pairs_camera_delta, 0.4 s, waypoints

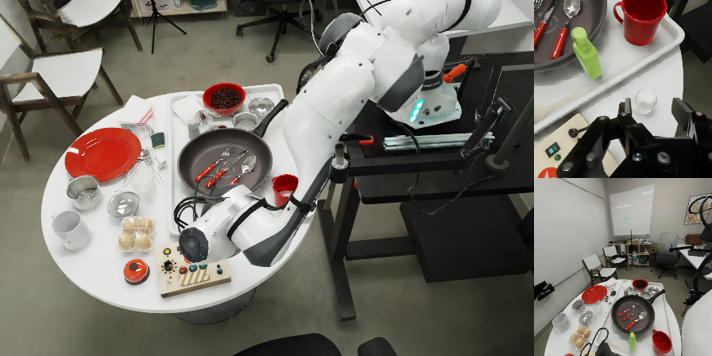R -39 145 1101, 30 5 95, 90 31 -30, 54. Camera 1072, -1 -63 -78

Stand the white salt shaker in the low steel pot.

position x=+3 y=+20 z=+14 rotation rx=+1.1 ry=-0.5 rz=+0.3 grip=+5
